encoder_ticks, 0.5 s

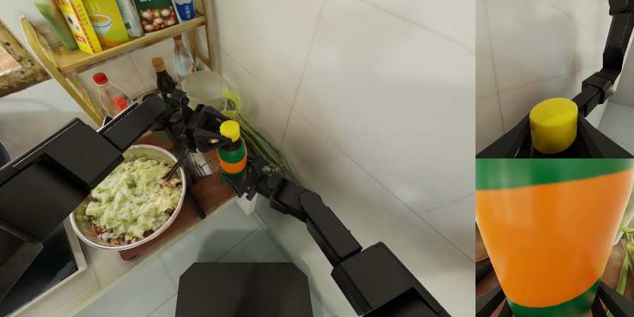R joints -5 7 26 -75 0 31 -11, 501 39 85, 57 82 -9, 82 -57 1, 70. L joints 42 -23 -49 60 -8 -78 66, 506 42 239, -30 -93 22, -95 30 0, 42. Torso joints 12. Base. Camera 219 24 613, 50 0 -86, 0 -100 0
1996,2130,2340,1195,2051,2399,1922,70,2521,1787,1488,2735,1957,1155,2793,42,12,0,0,2048

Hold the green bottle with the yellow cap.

1995,2131,2341,1193,2049,2399,1925,29,2315,1756,1678,2908,2305,1335,2324,0,12,0,0,2047
